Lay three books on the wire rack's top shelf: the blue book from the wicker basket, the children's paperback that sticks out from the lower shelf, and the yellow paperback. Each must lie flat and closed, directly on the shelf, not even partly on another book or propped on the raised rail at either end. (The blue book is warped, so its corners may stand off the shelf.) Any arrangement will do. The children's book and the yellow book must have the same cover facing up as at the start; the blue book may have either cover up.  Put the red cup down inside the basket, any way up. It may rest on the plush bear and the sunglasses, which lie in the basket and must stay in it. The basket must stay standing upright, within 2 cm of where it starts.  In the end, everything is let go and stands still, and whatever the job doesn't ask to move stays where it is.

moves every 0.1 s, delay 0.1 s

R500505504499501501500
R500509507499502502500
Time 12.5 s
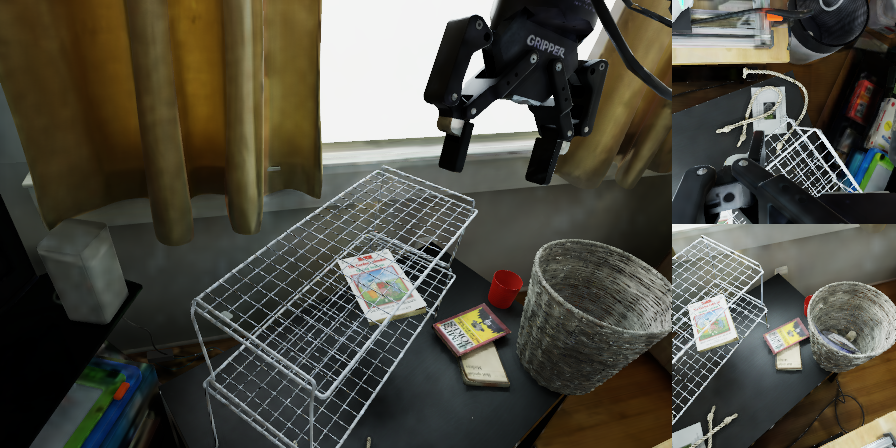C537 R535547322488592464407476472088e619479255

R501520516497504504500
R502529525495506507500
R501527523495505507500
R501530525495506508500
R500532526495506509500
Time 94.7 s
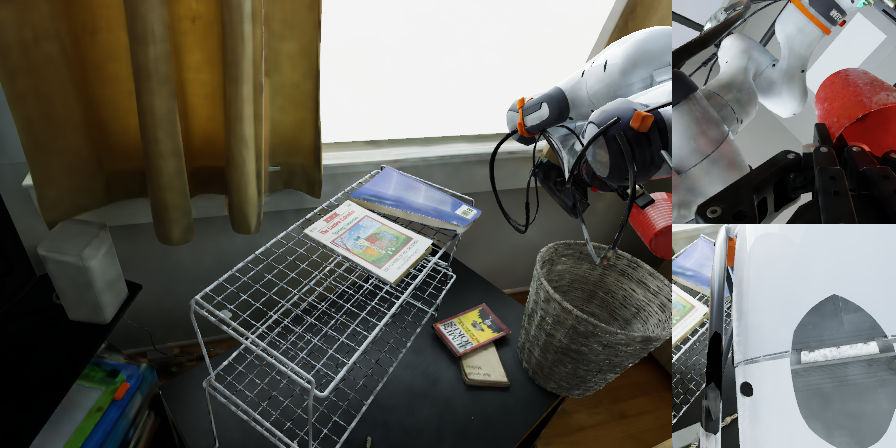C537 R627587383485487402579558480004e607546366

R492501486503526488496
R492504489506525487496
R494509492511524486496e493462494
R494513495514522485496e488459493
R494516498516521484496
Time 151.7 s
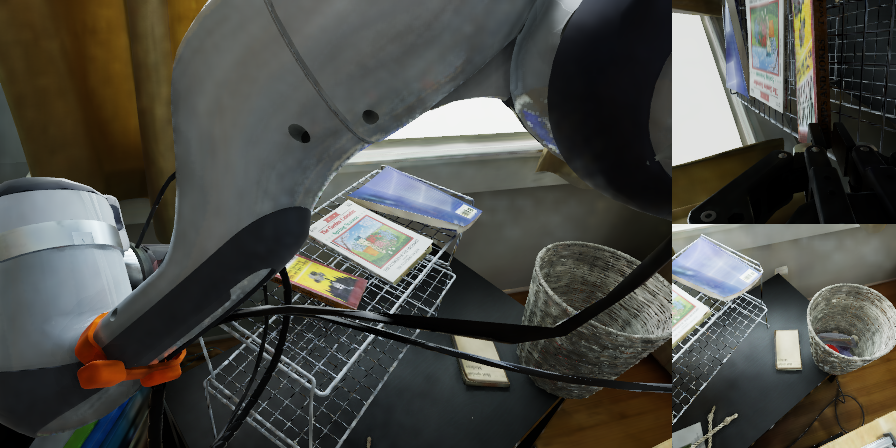C537 R475609360558549565470587462017e537514303

R504519497488503513500
R507515496489502513500
R507512495491502511500
R509510494491502511507
R509510494491502511507
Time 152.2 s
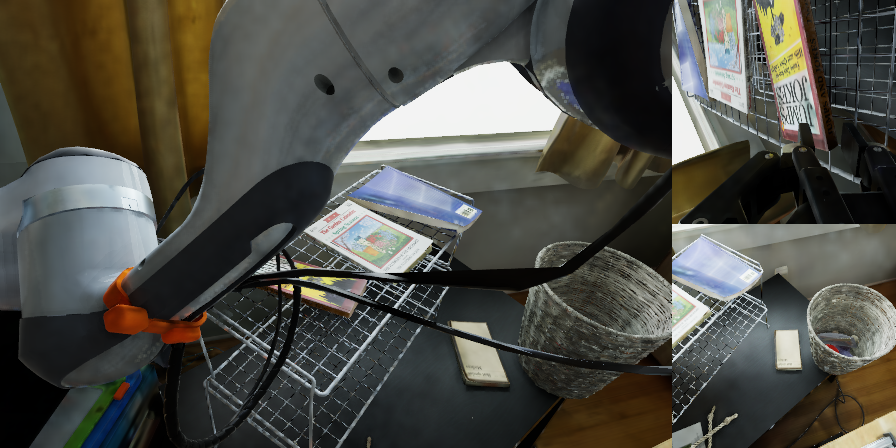C537 R474614362552562559460578452028e540511308

R508510494492502510509
R508508494493502509500
R508507493494502507500
R507506492495502505500
R506505492496502505500
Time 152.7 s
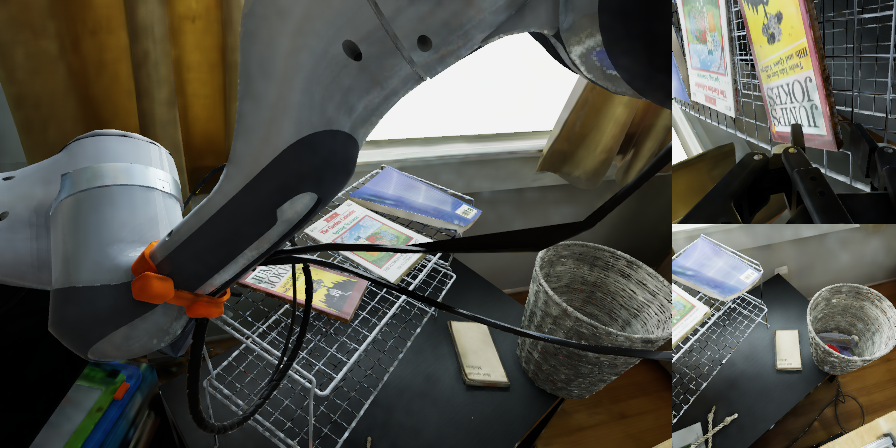C537 R475615362548568555456573448038e543507310

R505505492497502504500
R505505493497502504500
R505504495498502504500
R504503497499502503500
R502502498
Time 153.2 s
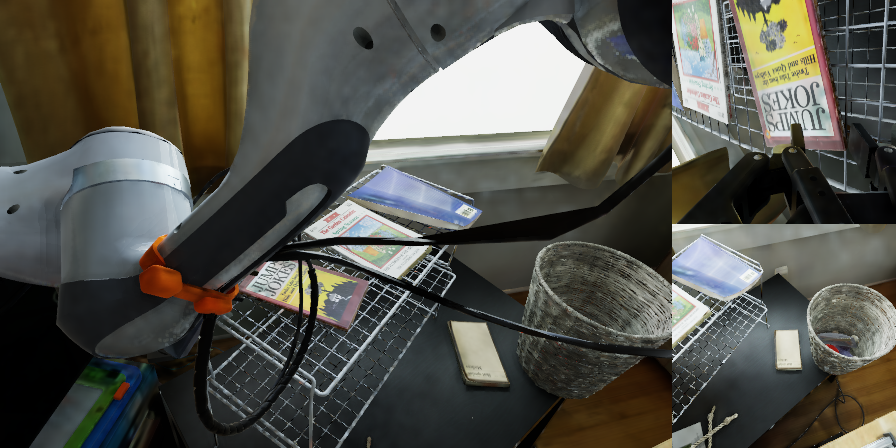C537 R475616361547571553454571446038e545506310

R501501499
hold
hold
hold
hold
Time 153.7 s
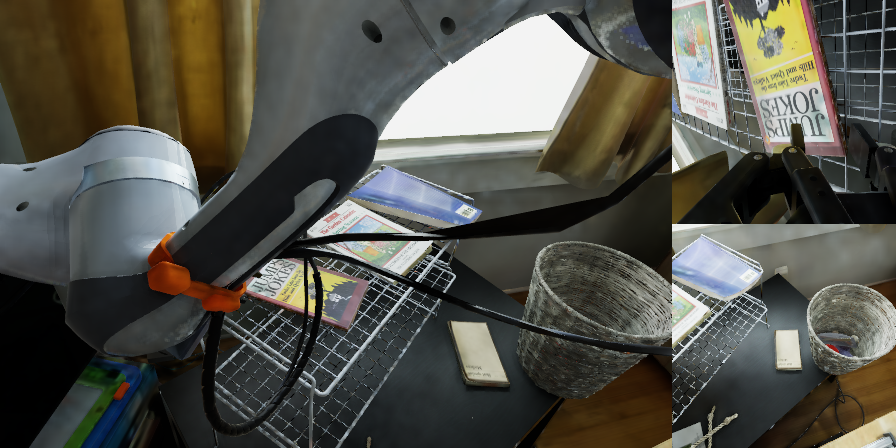C537 R476617360547572552452570447038e546505310

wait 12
R498500499
R497499498
R495496496
R494492494
R492484491
R492476488
R492466486499501498508
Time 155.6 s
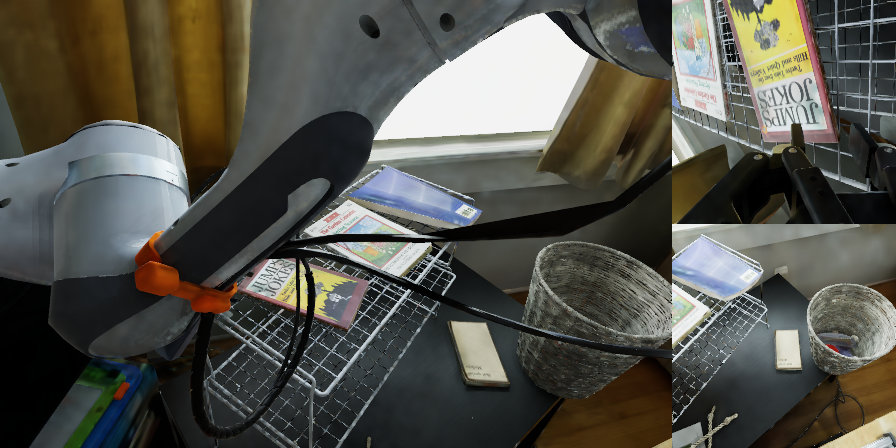C537 R473614359545572553451569447038e545504309

R493458485499501498508
R495456487499500498508
R497457489499500497500
R500466492498500497500
R503475494498500497500
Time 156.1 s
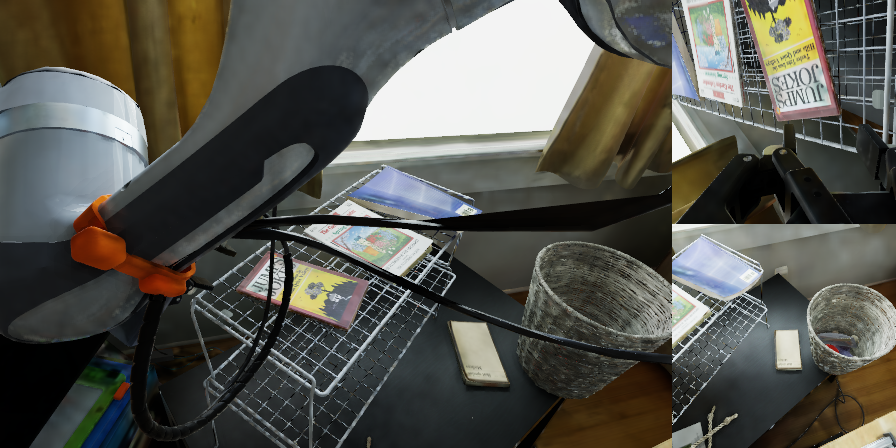C537 R469602354545572553450569448049e546502306

R505485496498500497500
R506491498498500497500
R507494499499499496500
R507494499499499496500
R506494499499499497500
R506494499499499497500
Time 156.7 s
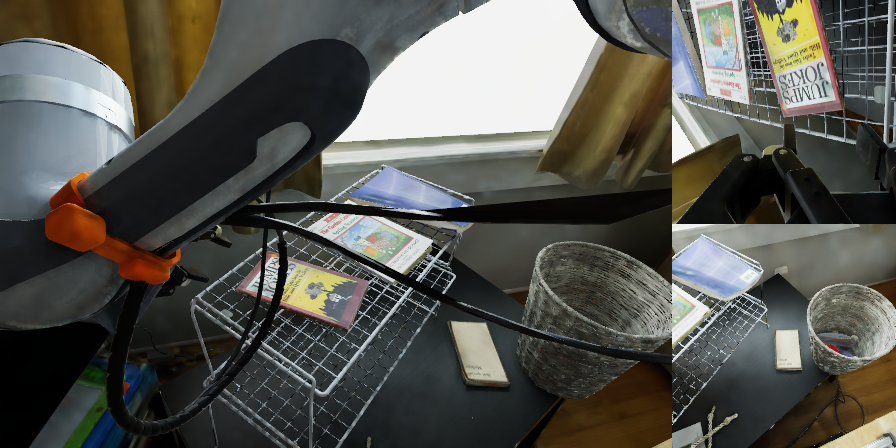C537 R468598353545572552450569448049e546502305

R505495499
R504496499
R502497499
R501498499
hold
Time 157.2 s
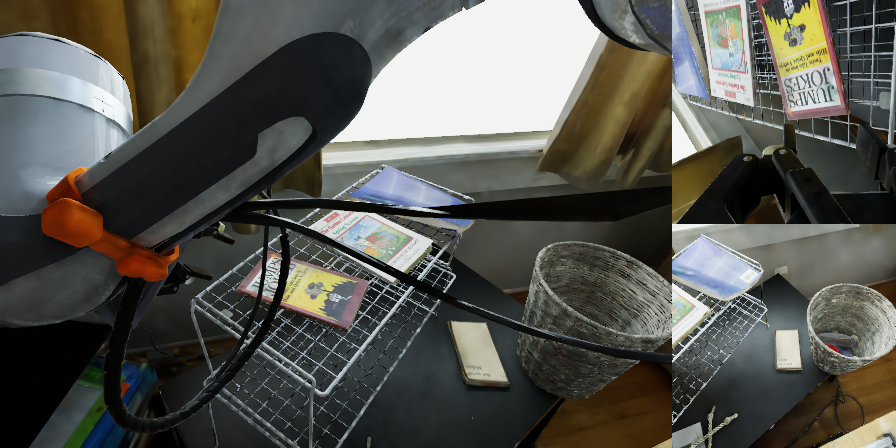C537 R469597353546572552452570447049e547501305

hold
hold
hold
hold
hold
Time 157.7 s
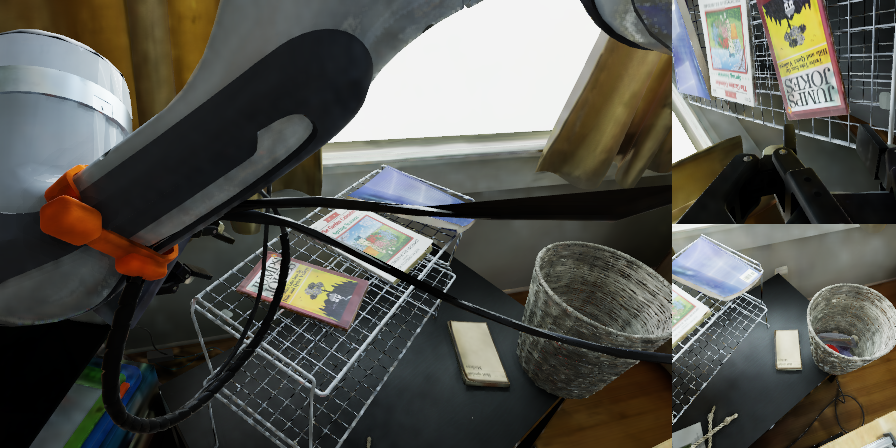C537 R469596353546572552452570447049e547501305

hold
hold
hold
hold
hold
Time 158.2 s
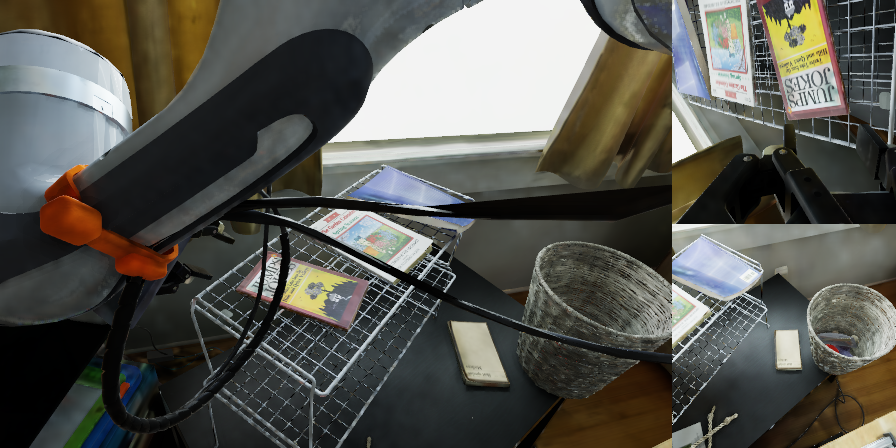C537 R469596353546572552452570447049e547501305

hold
hold
hold
hold
hold
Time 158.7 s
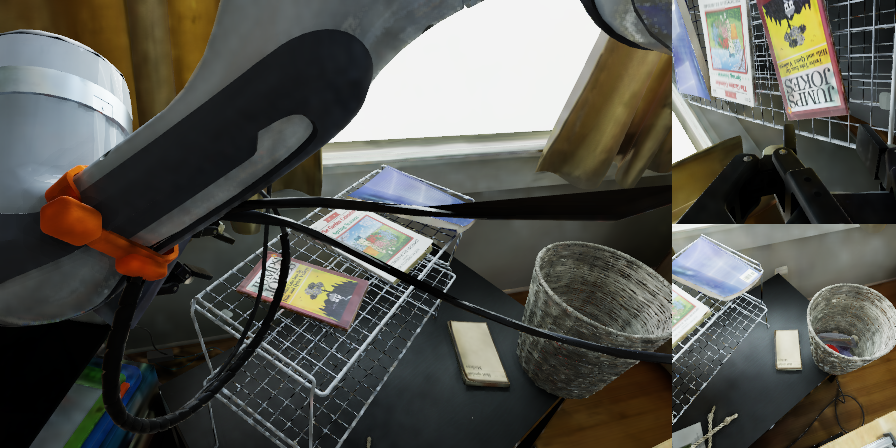C537 R469597353546572552452570447049e547501305

done
